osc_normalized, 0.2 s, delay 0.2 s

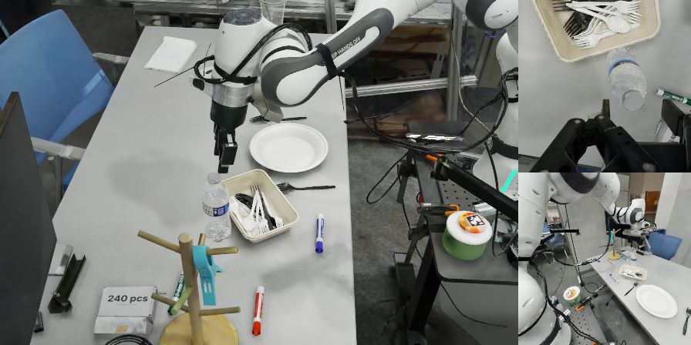R 714 191 239, 15 6 -99, -25 97 2, 60. Camera 579 1131 1071, 4 -74 -68, -100 -6 0

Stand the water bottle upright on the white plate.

[0.009, 0.005, 0.001, 0.000, 0.000, 0.000, -0.36]
